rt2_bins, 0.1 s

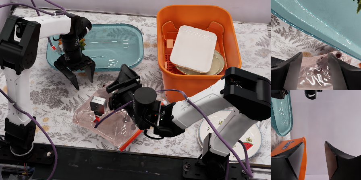R 170 5 244, 78 63 2, -2 -1 100, 45. L 277 164 68, -5 -4 -100, 73 -69 0, 51. Camera -694 -139 1145, 66 8 -74, 12 -99 0

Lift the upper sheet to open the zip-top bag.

0 125 123 125 127 129 128 141 128 128 128 128 128 128 109
